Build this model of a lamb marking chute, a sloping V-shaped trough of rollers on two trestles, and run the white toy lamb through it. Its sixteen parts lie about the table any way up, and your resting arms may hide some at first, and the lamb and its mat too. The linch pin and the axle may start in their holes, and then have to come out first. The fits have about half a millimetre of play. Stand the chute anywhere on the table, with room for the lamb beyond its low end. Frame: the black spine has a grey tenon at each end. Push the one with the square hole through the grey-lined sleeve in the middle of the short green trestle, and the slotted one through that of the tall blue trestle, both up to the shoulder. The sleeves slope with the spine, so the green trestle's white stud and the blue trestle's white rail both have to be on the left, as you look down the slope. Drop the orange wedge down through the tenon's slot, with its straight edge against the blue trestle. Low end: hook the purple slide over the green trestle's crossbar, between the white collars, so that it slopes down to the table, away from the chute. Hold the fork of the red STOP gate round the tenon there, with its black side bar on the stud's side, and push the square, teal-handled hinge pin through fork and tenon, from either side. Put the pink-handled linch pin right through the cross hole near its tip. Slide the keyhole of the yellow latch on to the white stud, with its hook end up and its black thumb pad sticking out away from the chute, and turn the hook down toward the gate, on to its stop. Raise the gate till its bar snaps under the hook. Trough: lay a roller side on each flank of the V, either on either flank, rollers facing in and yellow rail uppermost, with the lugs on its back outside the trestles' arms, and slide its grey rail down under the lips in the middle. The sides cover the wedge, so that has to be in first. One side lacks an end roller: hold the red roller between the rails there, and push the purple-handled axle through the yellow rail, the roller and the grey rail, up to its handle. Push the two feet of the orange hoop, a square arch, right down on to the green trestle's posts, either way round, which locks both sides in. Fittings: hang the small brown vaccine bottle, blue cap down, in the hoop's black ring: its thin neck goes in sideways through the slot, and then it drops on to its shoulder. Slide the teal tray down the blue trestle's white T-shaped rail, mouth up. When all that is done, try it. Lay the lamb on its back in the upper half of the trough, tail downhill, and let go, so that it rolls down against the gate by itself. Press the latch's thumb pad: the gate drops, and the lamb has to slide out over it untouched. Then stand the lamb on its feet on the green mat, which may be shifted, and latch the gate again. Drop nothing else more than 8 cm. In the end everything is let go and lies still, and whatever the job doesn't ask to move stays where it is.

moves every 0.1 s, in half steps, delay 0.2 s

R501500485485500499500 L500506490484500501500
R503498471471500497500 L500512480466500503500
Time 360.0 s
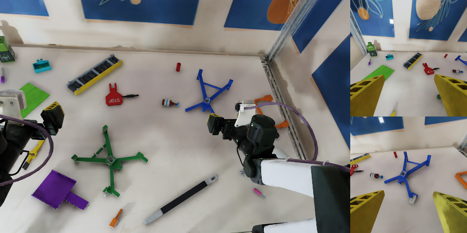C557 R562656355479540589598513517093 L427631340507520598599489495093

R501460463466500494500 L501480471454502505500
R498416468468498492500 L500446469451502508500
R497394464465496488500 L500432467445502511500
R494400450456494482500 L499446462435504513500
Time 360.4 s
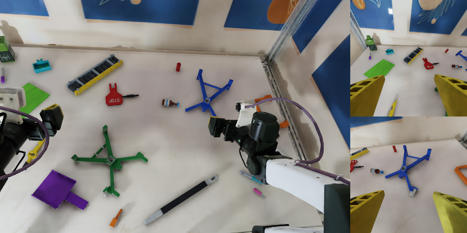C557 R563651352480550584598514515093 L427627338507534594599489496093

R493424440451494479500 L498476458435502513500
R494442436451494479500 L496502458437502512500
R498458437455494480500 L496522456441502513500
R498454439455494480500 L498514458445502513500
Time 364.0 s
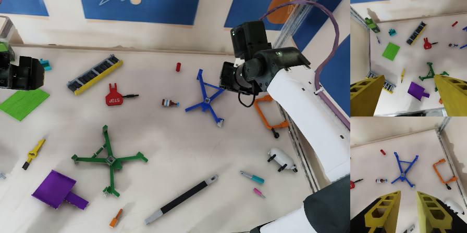C557 R558626362513583554597501476028 L427601335502584554600500497093

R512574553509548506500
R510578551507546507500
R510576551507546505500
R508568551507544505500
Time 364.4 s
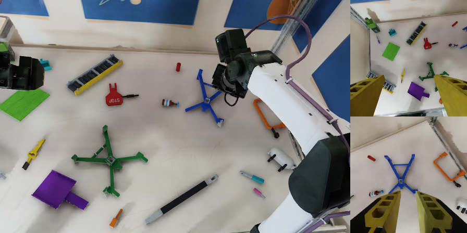C557 R559638368523584550590501457028 L427601335502584554600500497093

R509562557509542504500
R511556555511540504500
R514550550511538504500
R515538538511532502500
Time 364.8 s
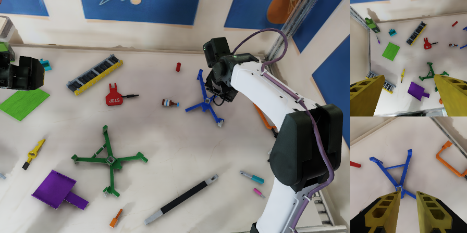C557 R559651375530585543582500443028 L427601335502584554600500497093

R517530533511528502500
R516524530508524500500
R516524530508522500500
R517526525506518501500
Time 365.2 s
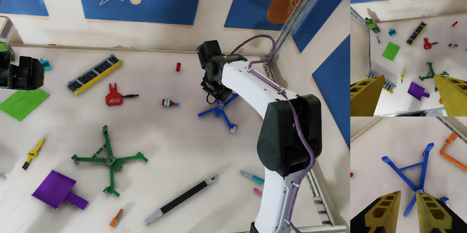C557 R559657379534585541576501435028 L427601335502584554600500497093

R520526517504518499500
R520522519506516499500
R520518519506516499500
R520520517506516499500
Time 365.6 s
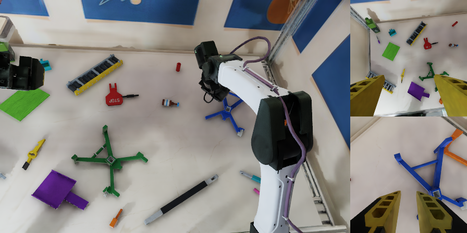C557 R559660382535585540573501432028 L427601335502584554600500497093

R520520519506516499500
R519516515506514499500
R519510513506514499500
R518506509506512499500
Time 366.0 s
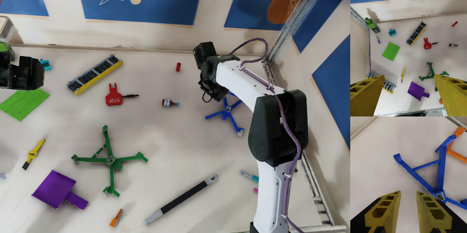C557 R559663383536585539572501430028 L427601335502584554600500497093

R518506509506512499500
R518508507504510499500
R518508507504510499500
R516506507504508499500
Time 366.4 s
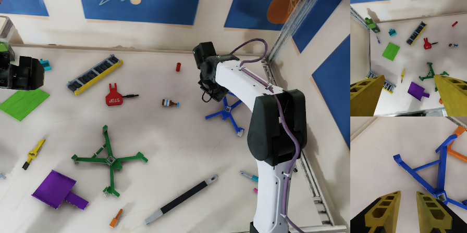C557 R559663383537584539571502429028 L427601335502584554600500497093

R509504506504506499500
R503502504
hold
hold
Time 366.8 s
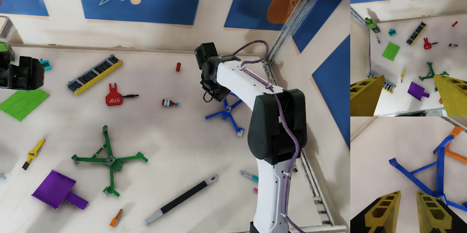C557 R561663384539583539568503427028 L427601335502584554600500497093

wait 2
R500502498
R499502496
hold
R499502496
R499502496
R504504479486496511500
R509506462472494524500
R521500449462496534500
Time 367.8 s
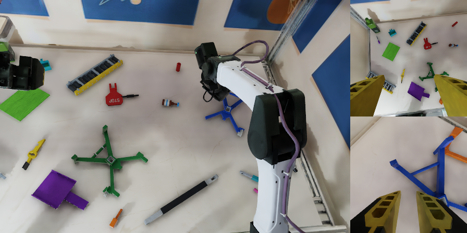C557 R561663385539583540568504427028 L427601335502584554600500497093

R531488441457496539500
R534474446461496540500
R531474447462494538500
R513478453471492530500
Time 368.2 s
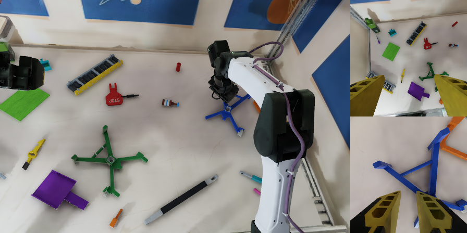C557 R568663381526593526565503424028 L427601335502584554600500497093

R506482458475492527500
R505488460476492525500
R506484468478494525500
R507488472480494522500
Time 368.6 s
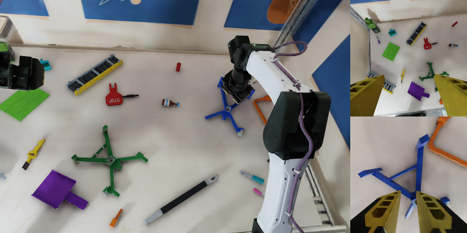C557 R574661377516597517563504423028 L427601335502584554600500497093

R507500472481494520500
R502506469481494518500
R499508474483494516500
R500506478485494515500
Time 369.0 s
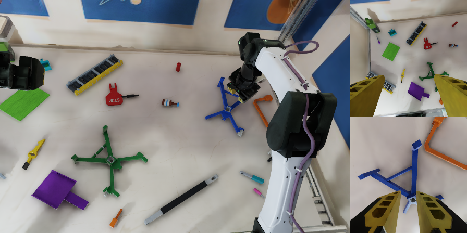C557 R577660376509599513562504422028 L427601335502584554600500497093

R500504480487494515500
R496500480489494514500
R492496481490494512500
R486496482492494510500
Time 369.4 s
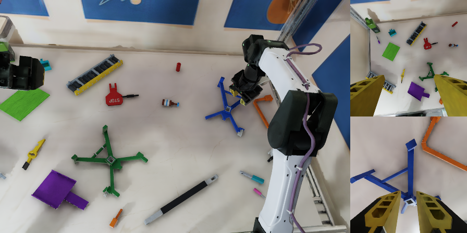C557 R579661376507599510562504421028 L427601335502584554600500497093

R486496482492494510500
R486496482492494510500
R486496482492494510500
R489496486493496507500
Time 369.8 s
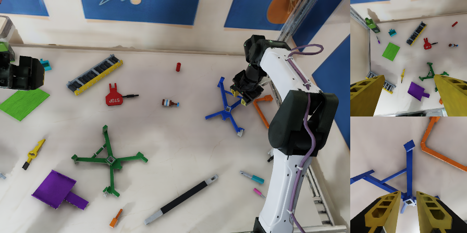C557 R579661375506599509562504422028 L427601335502584554600500497093

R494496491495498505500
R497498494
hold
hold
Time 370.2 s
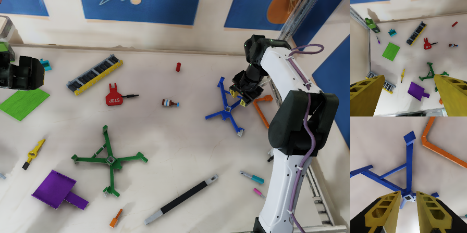C557 R578660374502600507563504423028 L427601335502584554600500497093

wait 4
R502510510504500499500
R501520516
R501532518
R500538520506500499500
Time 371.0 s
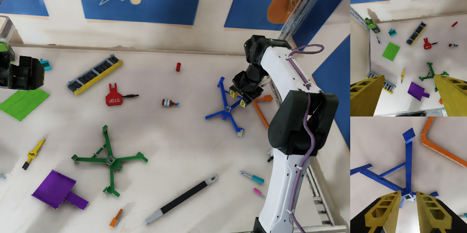C557 R578661373502600505563503423028 L427601335502584554600500497093

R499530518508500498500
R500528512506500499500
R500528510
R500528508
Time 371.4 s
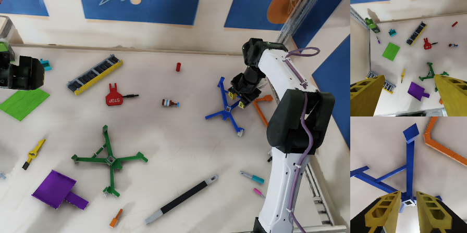C557 R578665374502600505563503423028 L427601335502584554600500497093

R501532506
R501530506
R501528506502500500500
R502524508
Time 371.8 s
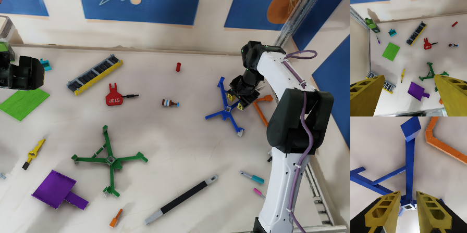C557 R578668374502600505563503423028 L427601335502584554600500497093

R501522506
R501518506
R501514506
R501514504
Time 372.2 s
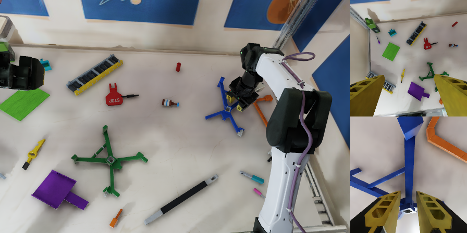C557 R578669374502600505563503423028 L427601335502584554600500497093

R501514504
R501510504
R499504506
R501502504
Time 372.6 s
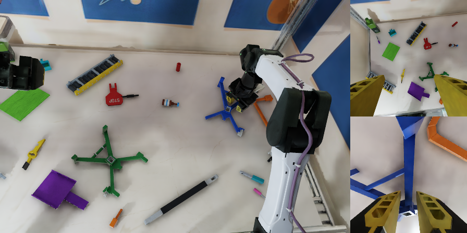C557 R578671374502600505563503423028 L427601335502584554600500497093

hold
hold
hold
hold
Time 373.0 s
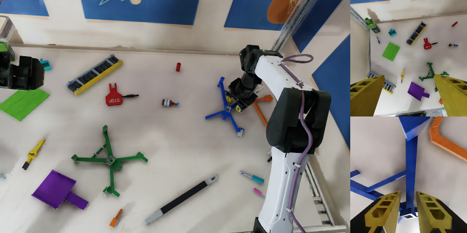C557 R578671375502600506563504423028 L427601335502584554600500497093

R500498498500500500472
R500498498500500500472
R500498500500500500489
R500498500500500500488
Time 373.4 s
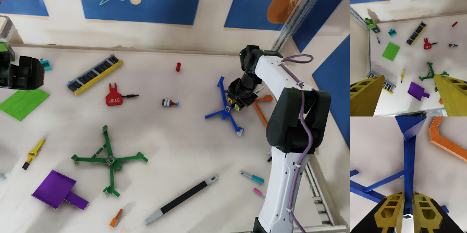C557 R578671375502600506563504423013 L427601335502584554600500497093

R500498500500500500488
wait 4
R488482500501500504490 L517502495493498485460
R475466499504500509490 L536502487486496470460
R453446501512500518490 L548500487480494459460
R433426501519500527490 L555502481477494454470
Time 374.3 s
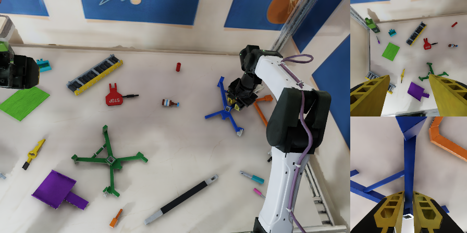C557 R578671375502600506563504423013 L428601336504584554600496498054

R427418502522500530490 L549504480476496460481
R415402504529498533490 L547504479476496460495
R410392509535500534490 L545502481476496460500
R408384510537500536490 L547500481478496459500
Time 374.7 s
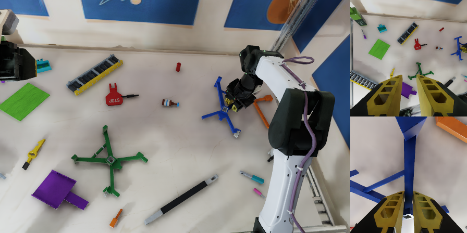C557 R571668372492599507564511424013 L435600337519585549597478501024

R428396518534502528490 L537502481482496469500
R428396520534502528490 L537498483481496467500
R423400515534502530490 L540494486481496465500
R415396504535502534490 L545494489478496461500
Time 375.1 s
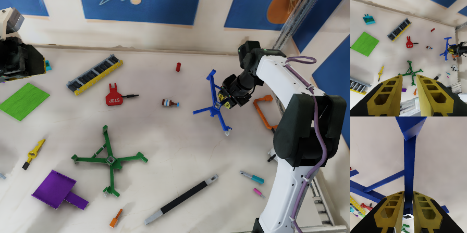C557 R562659371480597516562525426013 L440599337531584545593463504024

R407382504540500537490 L549494489478498457500
R404374510542500539490 L551494488477498456500
R407374514544500538490 L551490488479498455500
R407376512542500541490 L551488490479498457500
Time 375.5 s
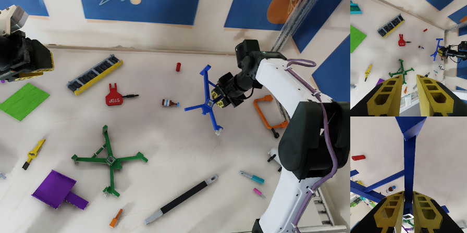C557 R552652367469592524559538428013 L446598338544580541585448508024

R406376508542500541490 L552486494481498457500
R408374510542500541490 L551486498481498457500
R406368510544500540490 L549484501483498456500
R406364510545498542490 L551486500483500456500
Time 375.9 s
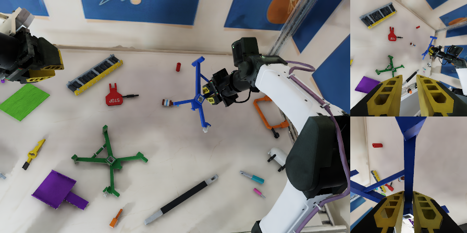C557 R541645365458585533553552433013 L452596338557573537574435515024

R408364508545498542490 L551492500481500457500
R407360506545498544490 L551492500481500457500
R407356504548498546490 L551488500483500456500
R428370508542498539490 L538488499488502468500
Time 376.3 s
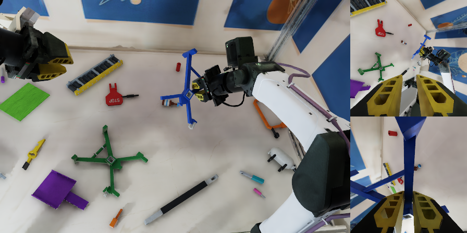C557 R530637363448575541545565439013 L458594339569564535561423521024

R432368509542498537490 L538482497490502467500
R430362505544498538490 L540476494491502465500
R418354497547496542490 L544478494488502460500
R432364497542496537490 L535476489492502469500
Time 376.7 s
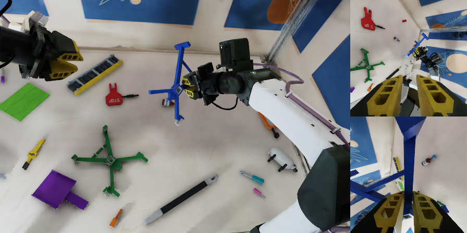C557 R522631362440565547537574444013 L463594341576556533549417526024

R435356500544498538490 L534464487496502468500
R435352498547498542490 L536458485496502466500
R444366496542498537490 L531466482497504472500
R437358492544498538490 L531468484494504471500
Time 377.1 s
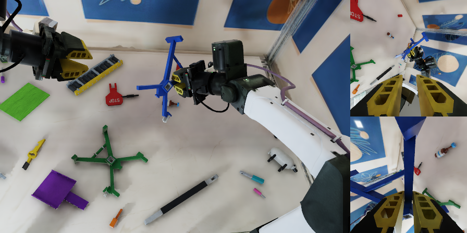C557 R513625360434555551530582451013 L468594342583547532537413532024

R442350495546500538490 L532468486494504469500
R455360497543500534490 L525472481495504474500
R471368499538500529490 L519470480501504482500
R473370497538502529490 L516480477499504484500
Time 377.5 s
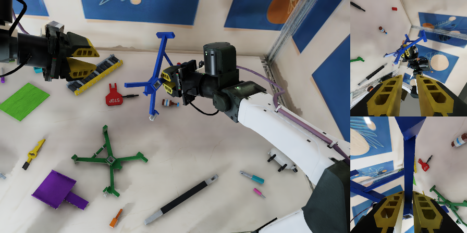C557 R504620358428546552524587456013 L472593343587539530527411536024

R466372492539500531490 L519492470497506486500
R459370486539498531490 L520502468493506487500
R460368485539498531490 L519500470493506487500
R472370491536500530490 L514494475496506489500
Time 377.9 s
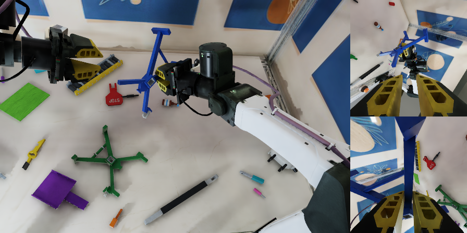C557 R501618357426541553520589459013 L474594342589535530522411539024

R478378492534500528490 L508486476500506492500
R480386490534500526490 L506482478503506493500
R477390488531498525490 L506484477503506493500
R477392486531498523490 L506486477501506494500
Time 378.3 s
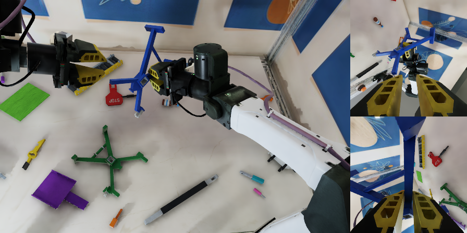C557 R497616356424537554518591462013 L475595341589534529520411541024

R477392486531498523490 L506486477501506496500
R480392490529498523490 L504488481501506496500
R484394493529500523490 L502492487
R489394496529500523490 L501500494
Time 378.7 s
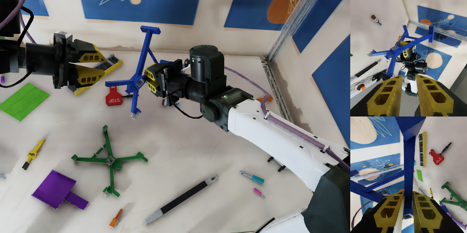C557 R495616355423537552518591463013 L476593339591532528519410539024

R491394498529500523490 L500504498
R491396496529500523490 L498504500
R491396496529500523490
R493400497527500521490
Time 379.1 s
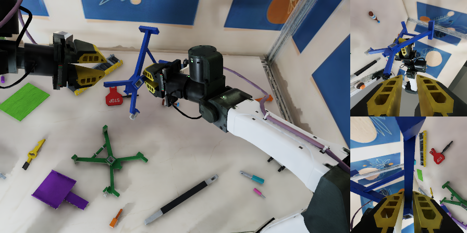C557 R494615355423536553517591463013 L476593338591531527519410539024

R496416499524500518490
R497440505519502513490
R495450505515500513490 L498508502
R495452505514500511490 L499510504
